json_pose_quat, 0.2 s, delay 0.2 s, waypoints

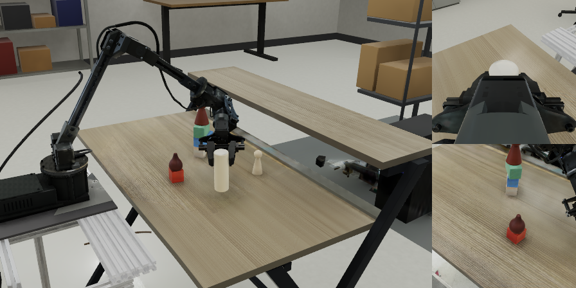R 288 -167 95, -46 -75 -48, -84 54 -3, 30. Camera -170 -907 498, 47 79 -39, 86 -51 1
{"arm": {"position": [0.288, -0.167, 0.095], "rotation": [0.441, 0.404, -0.759, 0.257], "gripper": 0.030}}

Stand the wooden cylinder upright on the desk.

{"arm": {"position": [0.284, -0.165, 0.071], "rotation": [0.458, 0.411, -0.743, 0.265], "gripper": 0.000}}
